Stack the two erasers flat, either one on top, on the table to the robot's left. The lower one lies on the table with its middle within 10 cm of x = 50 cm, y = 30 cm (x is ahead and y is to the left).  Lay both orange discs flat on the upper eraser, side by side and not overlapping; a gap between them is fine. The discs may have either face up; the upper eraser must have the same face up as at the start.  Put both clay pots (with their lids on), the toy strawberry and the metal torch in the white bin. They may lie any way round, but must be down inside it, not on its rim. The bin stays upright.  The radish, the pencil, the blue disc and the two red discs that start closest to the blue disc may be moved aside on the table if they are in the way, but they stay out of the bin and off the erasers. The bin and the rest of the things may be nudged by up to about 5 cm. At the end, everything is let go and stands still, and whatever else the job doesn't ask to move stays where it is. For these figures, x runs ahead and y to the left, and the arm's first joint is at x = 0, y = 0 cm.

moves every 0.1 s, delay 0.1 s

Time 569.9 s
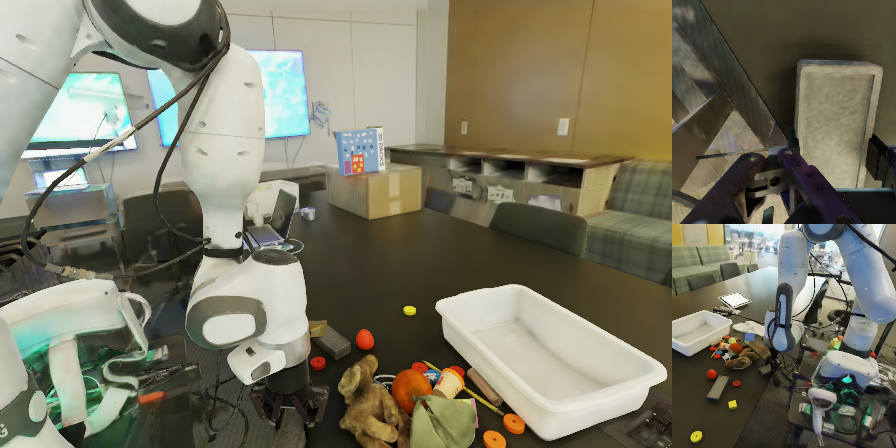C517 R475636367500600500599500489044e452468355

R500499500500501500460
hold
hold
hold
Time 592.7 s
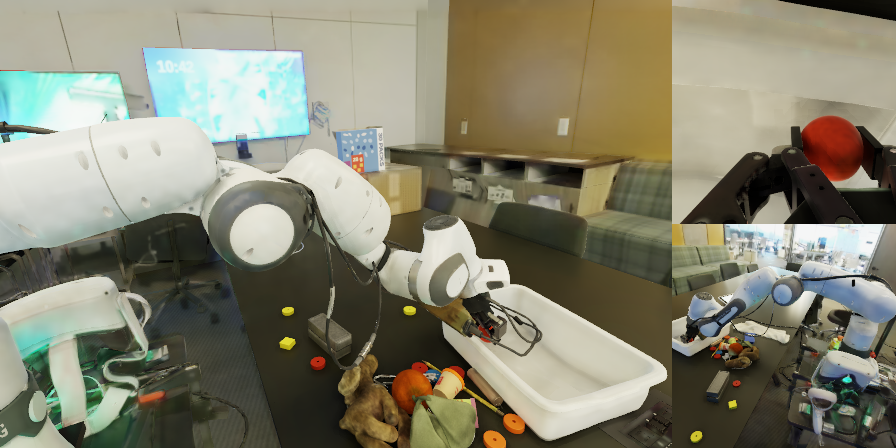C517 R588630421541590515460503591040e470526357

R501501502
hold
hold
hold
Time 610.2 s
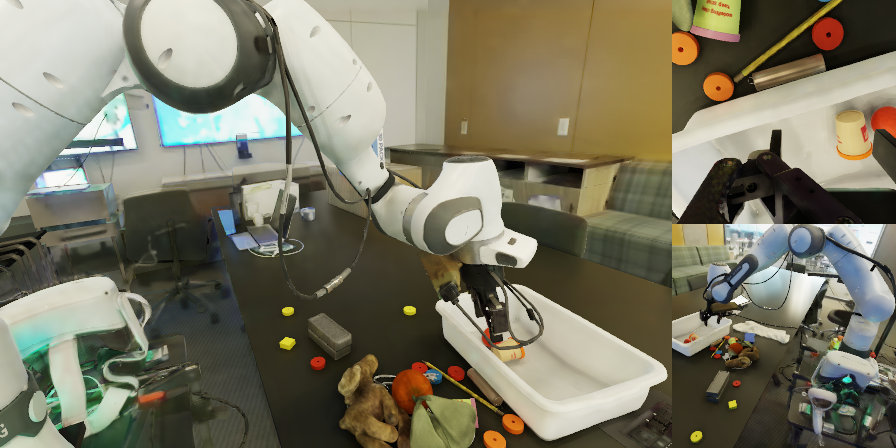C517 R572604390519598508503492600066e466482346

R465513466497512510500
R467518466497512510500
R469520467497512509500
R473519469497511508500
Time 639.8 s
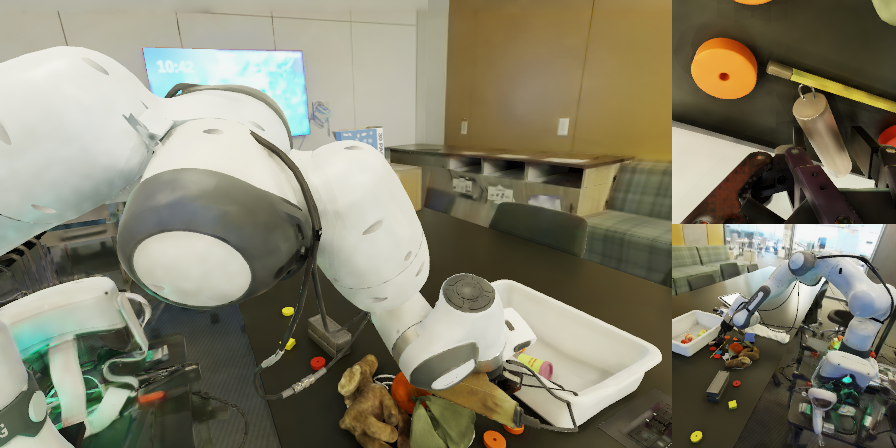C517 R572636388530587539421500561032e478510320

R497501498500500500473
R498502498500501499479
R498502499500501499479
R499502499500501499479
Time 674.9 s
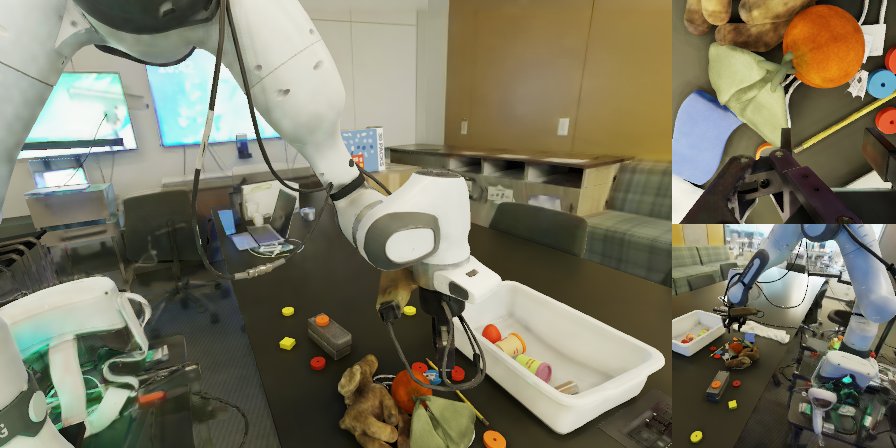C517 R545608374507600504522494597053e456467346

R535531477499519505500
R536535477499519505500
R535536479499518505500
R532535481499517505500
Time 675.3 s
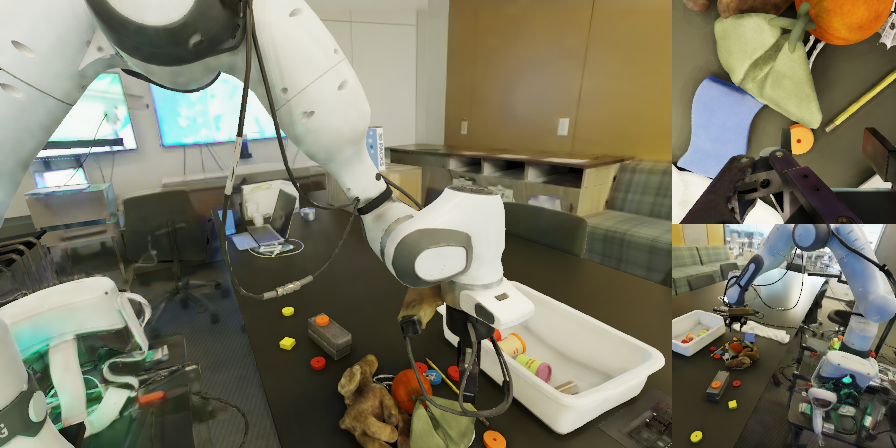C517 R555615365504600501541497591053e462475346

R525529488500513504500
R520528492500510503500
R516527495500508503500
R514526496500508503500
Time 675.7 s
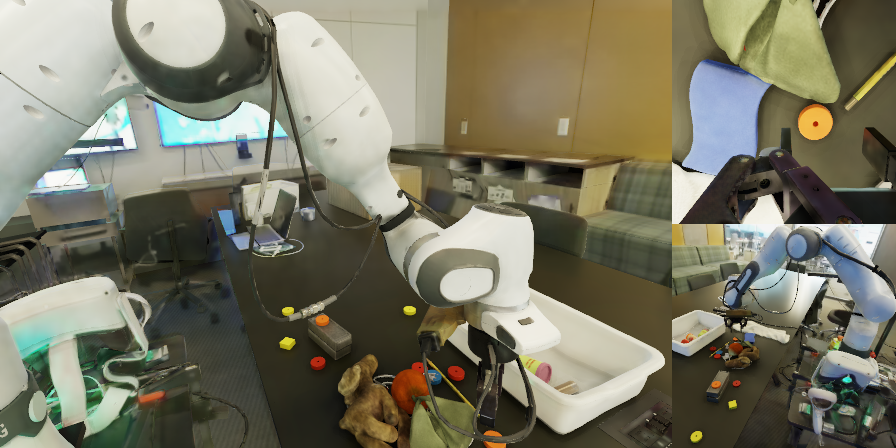C517 R561621360503600500551499586053e467483345

R513524496500507503500
R511522496500506503500
R509519497501505503500
R507518498501505503500
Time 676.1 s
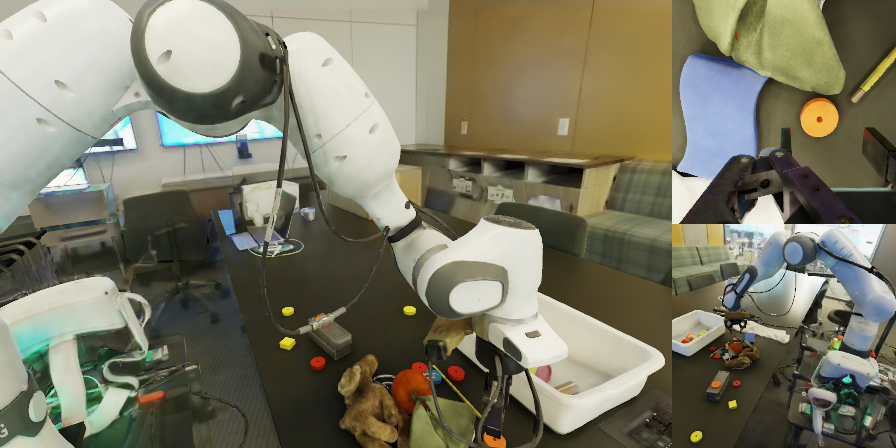C517 R563625358502600499555500584053e469488346

R506518499501504503500
R505519500501503502500
R504519500501503502500
R504516501501503502500
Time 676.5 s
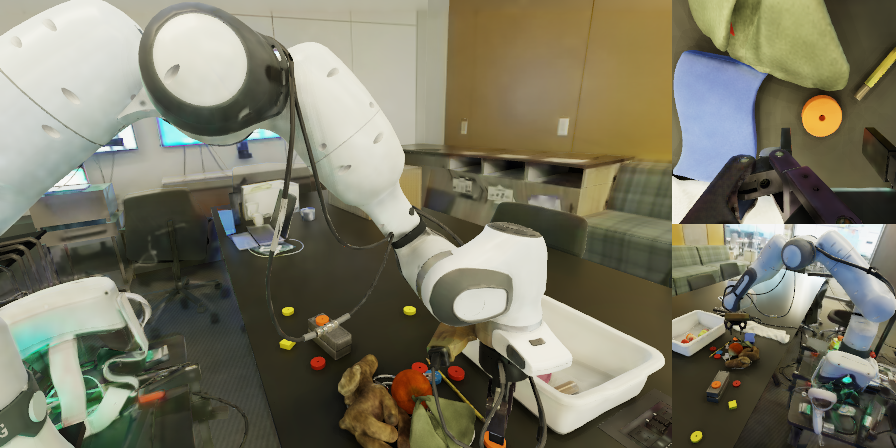C517 R564628357502600499556500583053e470490346

R504514501501503502500
R504511501501503502500
R504510501501503502500
R503510500501503502500
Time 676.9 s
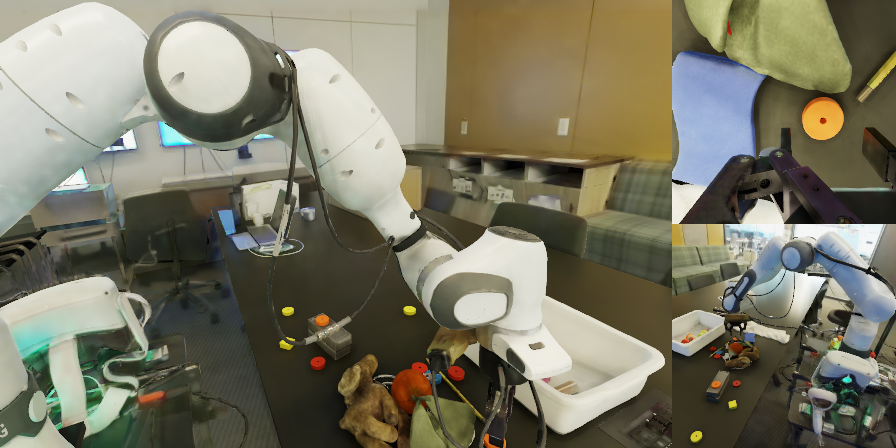C517 R564629357502600499556500583053e471492346

R503510500501503502500
R502509500
R502507500
R501503501
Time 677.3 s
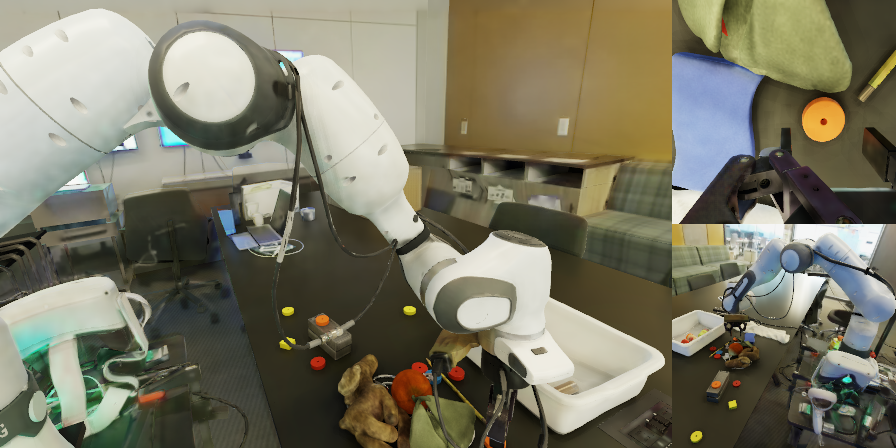C517 R565631357501600499558500581053e471494346

hold
R500498501
R499498501
R498498500
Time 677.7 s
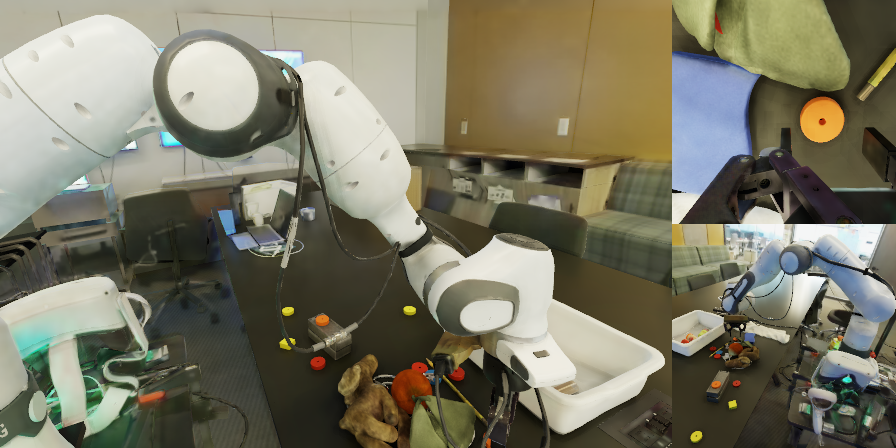C517 R565632357500600499559500581053e472495345

R498499500
R498499500
R498499500
R498499500
R498499500
R498499500
R498499500
R498499500
R498499500
R498499500
R498499500
R499498500
R499498501
R499498501
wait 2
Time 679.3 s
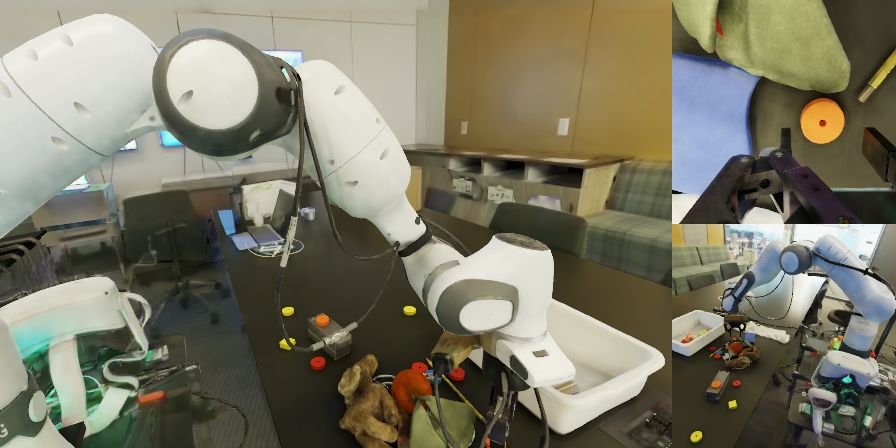C517 R565632358500600500559500581053e472495345

hold
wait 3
R501501500500502500500
R501502500500505500500
R500505500500512500500
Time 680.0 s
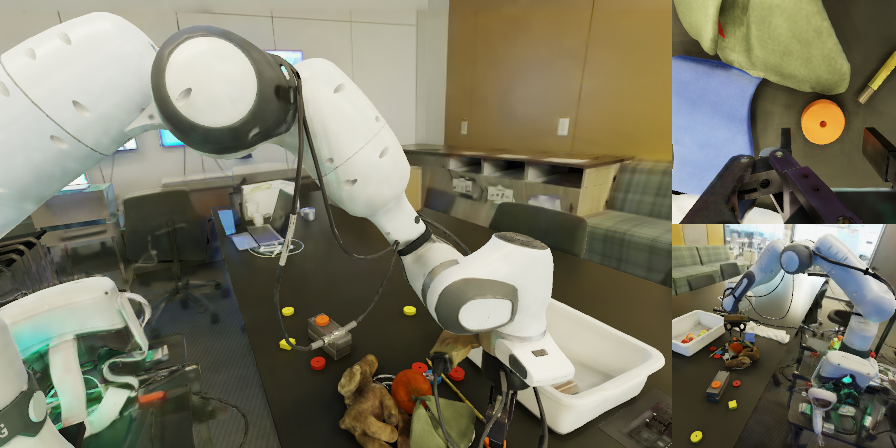C517 R565631358500600500559500581053e472494345

R499507500500517500500
R499510499499517500500
R500512499499514500500
R501514498498512499500
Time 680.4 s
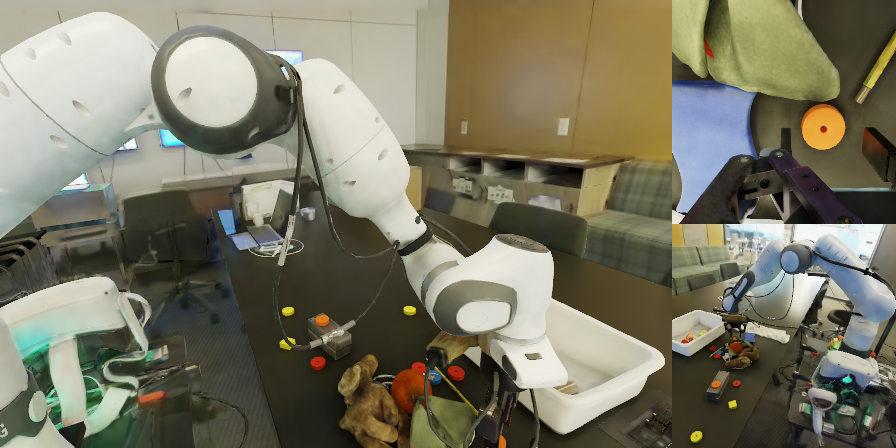C517 R564632358499600501569500572053e472494345

R502514498498509499500
R504515498497506499500
R505515498497504498500
R507514498497502498500
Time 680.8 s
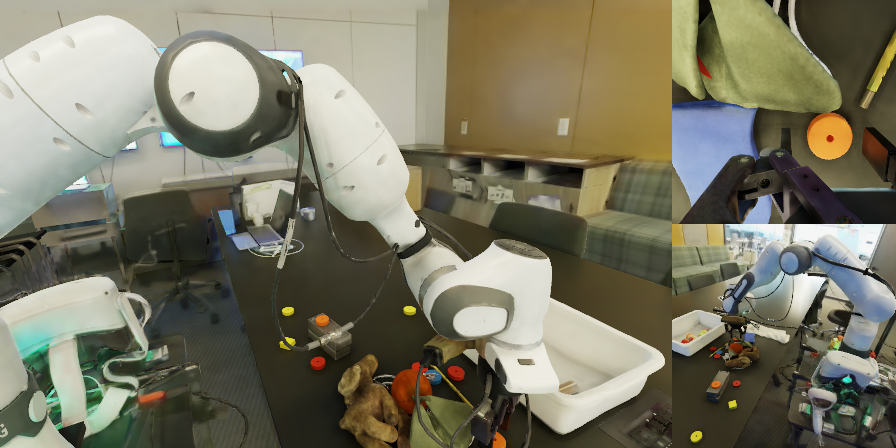C517 R562634358498600502576501565053e472495346

R508512498498501498500
R510509498498501497500
R511508498498501497500
R511507498498501497500
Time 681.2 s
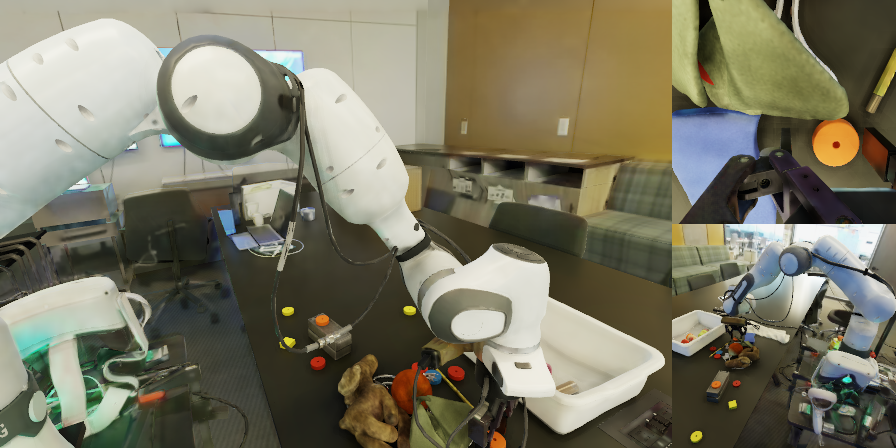C517 R561636358497600501577501564053e472496346

R510508498498500497500
R509507499498500498500
R507506500
R505504501
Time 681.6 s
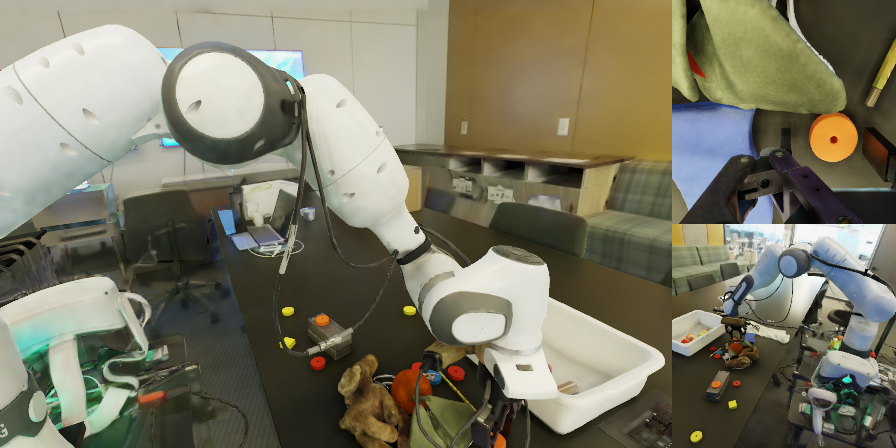C517 R563637357499600500577501563053e472498347

R503501500
hold
hold
R498498499
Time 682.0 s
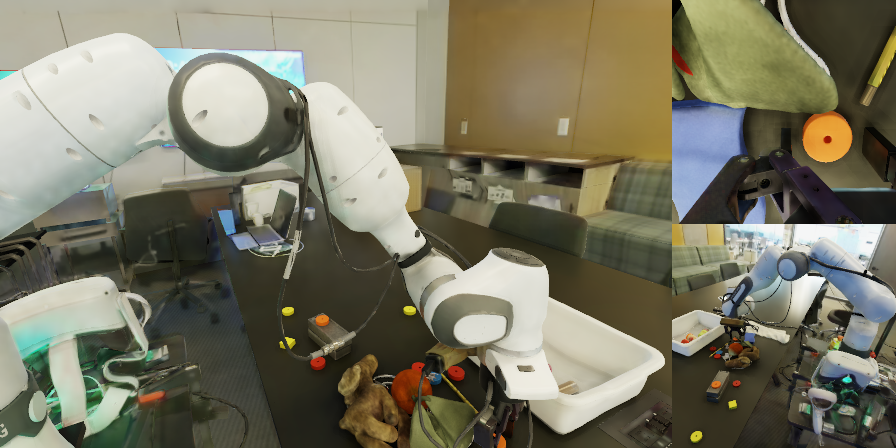C517 R564638358500600499577500564053e472500348

R498499500
R497499500
R497499500
R497499500
R497499500
R497499500
R497499500
R497499500
R497499500
R498499500
R498498501
R498498501
R499498501
R499498501500500500460
R499498501500500500460
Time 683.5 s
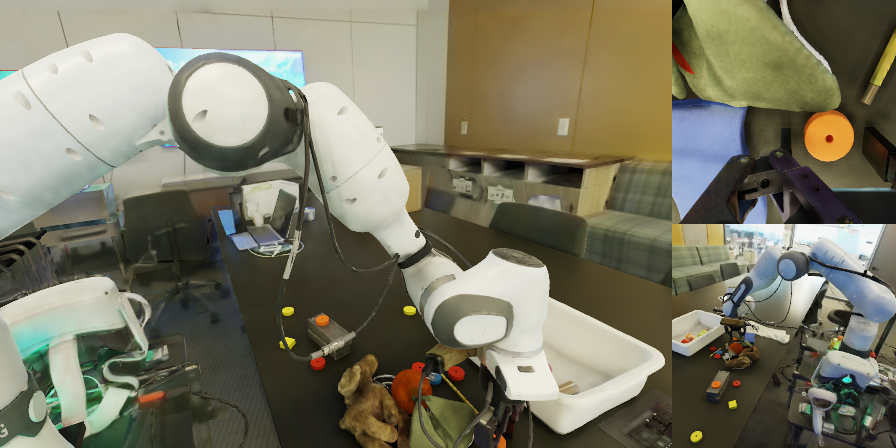C517 R564638357500600499577501563053e472500348

R499498501500500500460
R498500500500500500460
R498501500500500500467
R499501500500500500467
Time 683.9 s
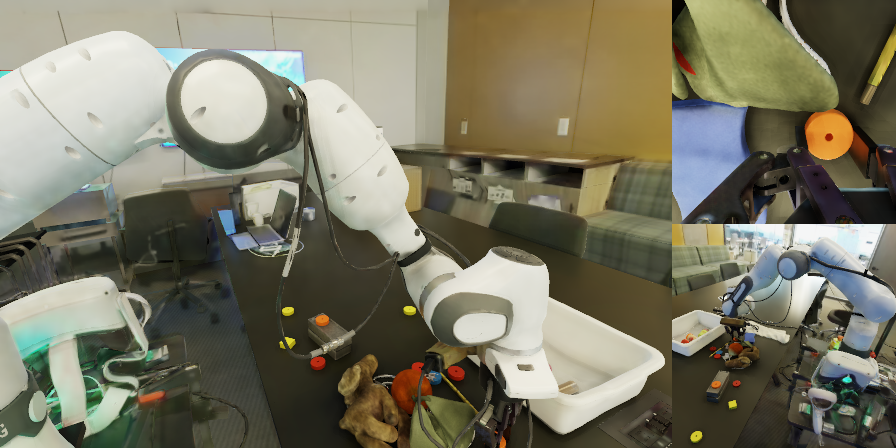C517 R564637358500600499577500563034e472499348

R500501500500500500467
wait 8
R500495501
R499489503
R502474506
R505459508
R507447512
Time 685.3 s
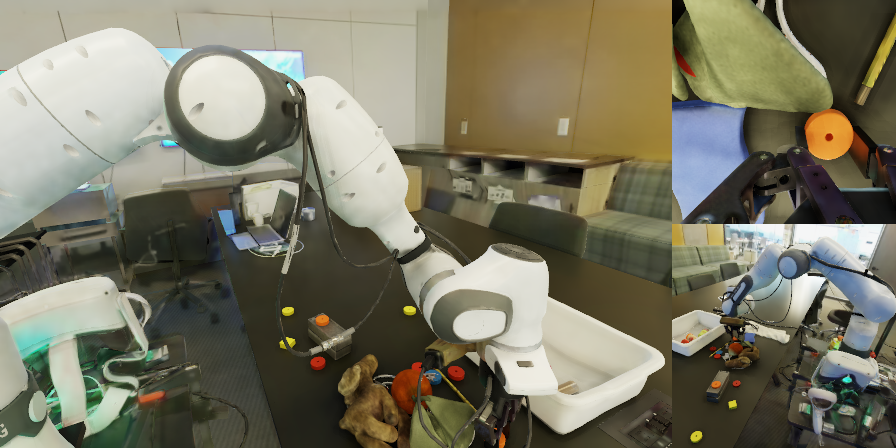C517 R565635359500600500577500563033e472497348

R507441515
R494450520
R482462524497500501490
R479477518496500501490
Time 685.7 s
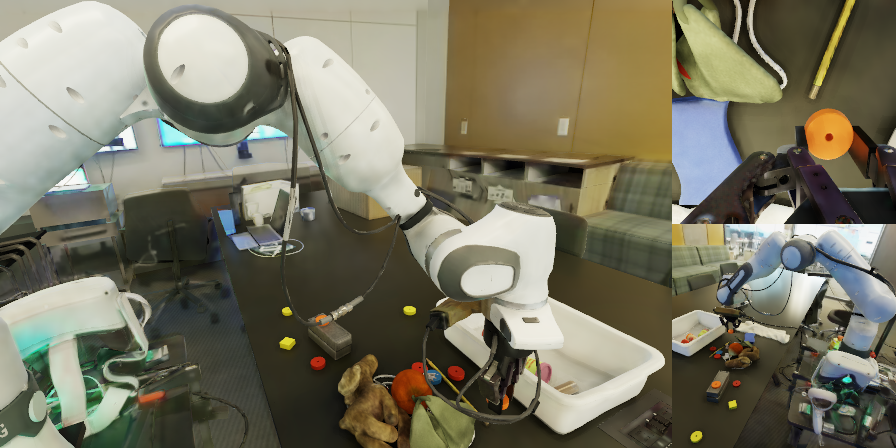C517 R567620366501600503578498563033e469489348

R471488517496499501490
R467493516496499500490
R464494518496500499490
R473493513496500498490
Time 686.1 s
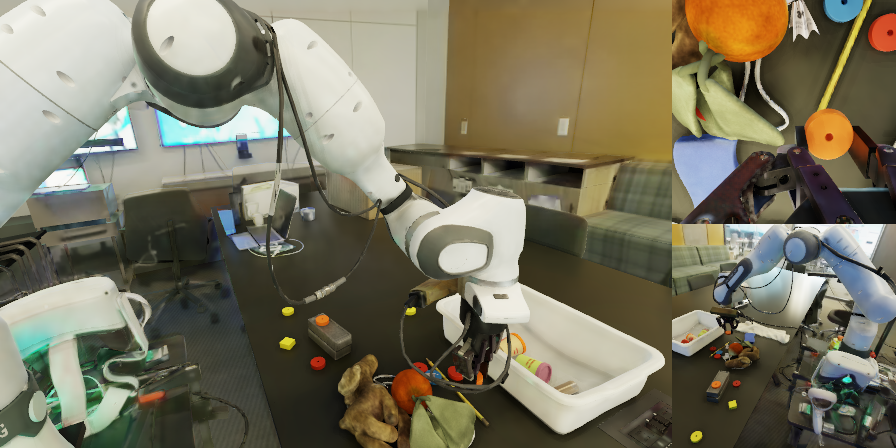C517 R558617374498600503577500563033e465484352

R472491515497500498490
R472491515497500497490
R469491518497500497490
R475491514497500497490
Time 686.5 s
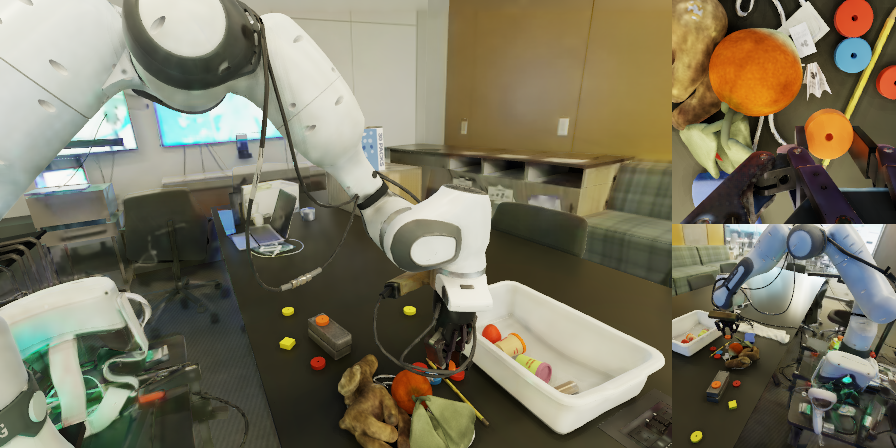C517 R548617382497600502577501563033e460479356

R474491516497500497490
R474491517498500497490
R471491520498500496490
R478492515498500496490
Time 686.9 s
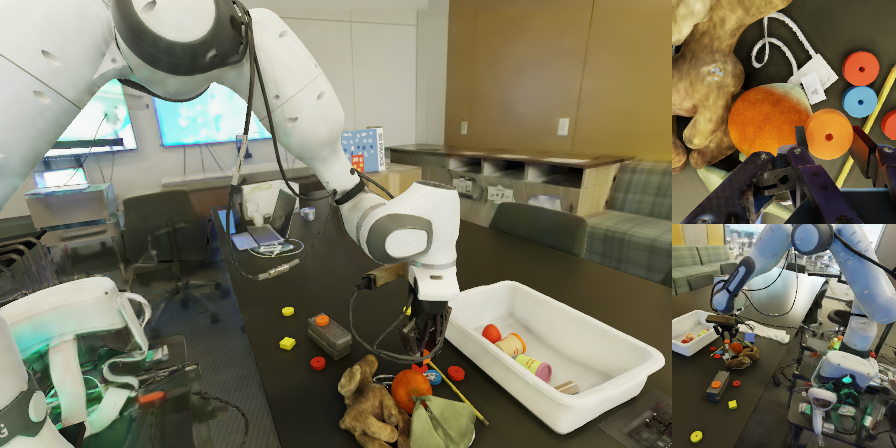C517 R539616389497600501578502563033e455475359

R476492517498500496490
R475491518498500497490
R472491521498500497490
R479491517498500497490
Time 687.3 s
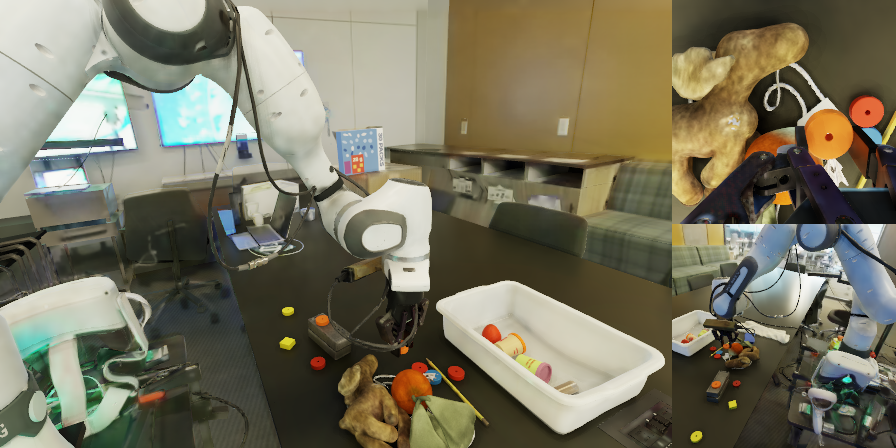C517 R530616395497600501578502563034e451472362

R478491518499500496490
R477492519499500496490
R473492522499500496490
R479492518499500496490
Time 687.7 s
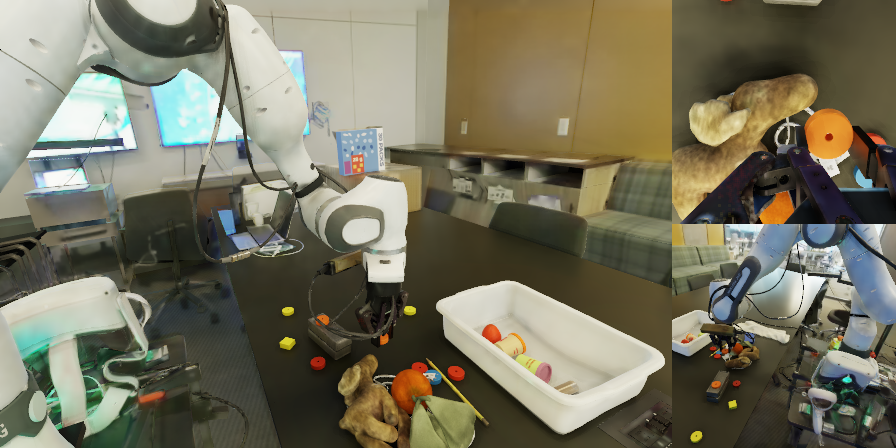C517 R520615404497600500578502563034e446469365

R478492520499500496490
R477492522499500497490
R474492524499500497490
R481492520499500497490
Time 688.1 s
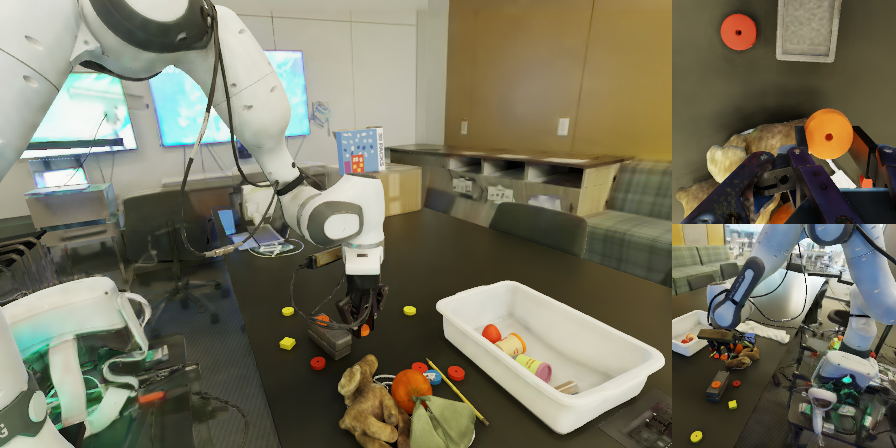C517 R510614411497600500578503563034e441467367

R480496521500500496490
R481500521500500496490
R481502521500500496490
R487502517500500497490
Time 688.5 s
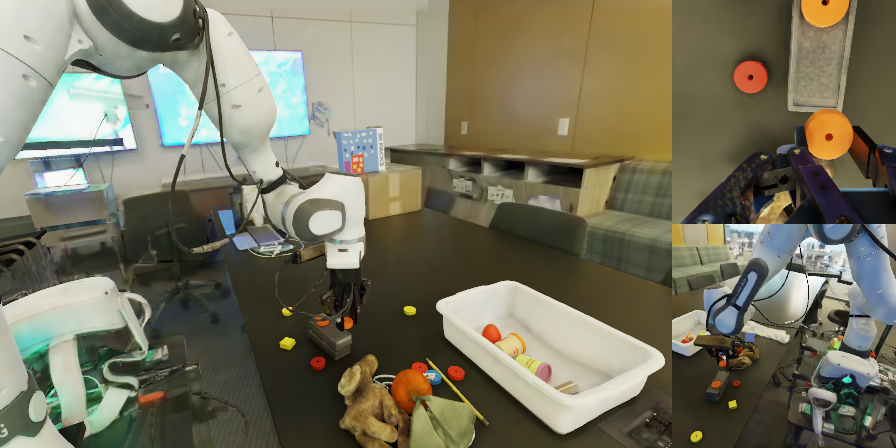C517 R501615418497600500578503563034e437466370

R493506513500500497490
R498509510500500497490
R502512508500500496490
R503513508500500496490
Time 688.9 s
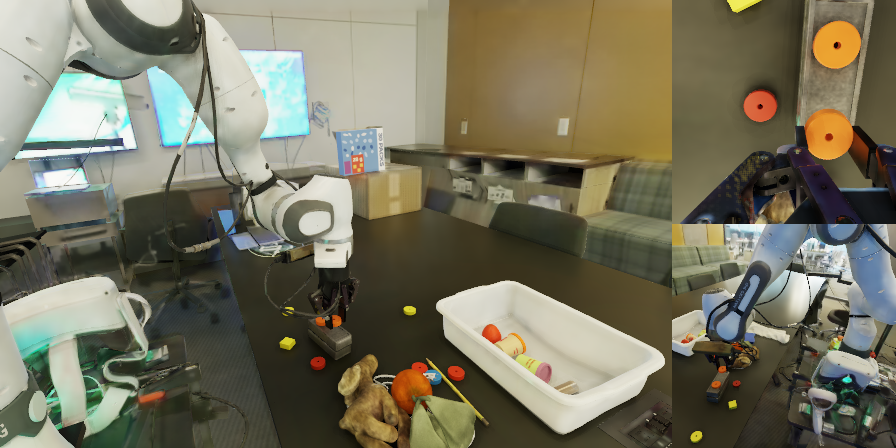C517 R496616422497600500577503563034e435466372

R504514509500500496490
R506510508500500496490
R508510507500500497490
R510510506500500497490
